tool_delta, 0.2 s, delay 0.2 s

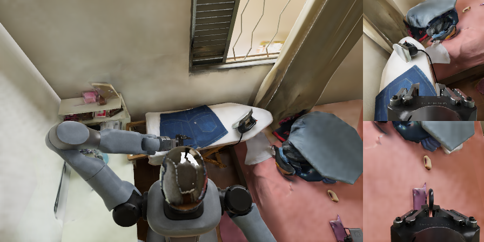R 873 1156 65, 51 80 32, 84 -54 0, 7. L 59 1004 519, 70 61 36, 3 49 -87, 34. Camera 1485, 0 83 55, 100 0 0

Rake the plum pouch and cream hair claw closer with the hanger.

R506484481505499503493 L500500500500500500501
